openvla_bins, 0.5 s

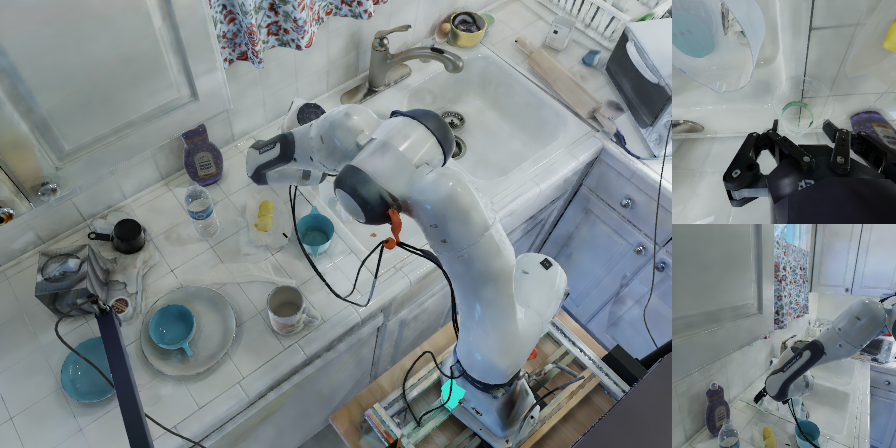R -150 -199 1532, -29 7 95, -84 45 -29, 78. Camera 1461, 0 -53 -85

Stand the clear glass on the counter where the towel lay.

128 133 136 128 128 128 229
